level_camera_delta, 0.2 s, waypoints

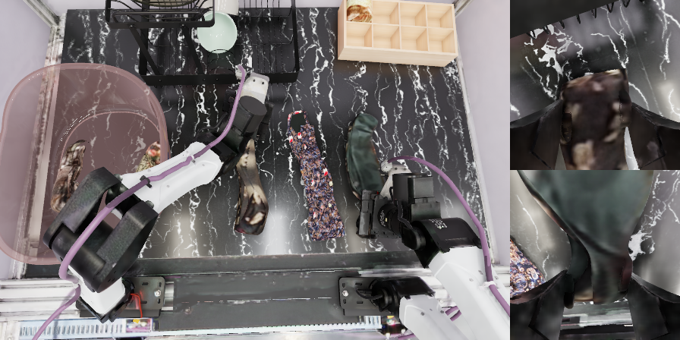R 301 695 6, 3 97 24, 100 -1 -7, 60. L -3 698 282, 22 62 76, 96 1 -29, 62. Camera 718, 2 98 19, 100 -2 0

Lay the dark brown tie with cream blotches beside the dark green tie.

R500500500500500500527 L500500500500500500525
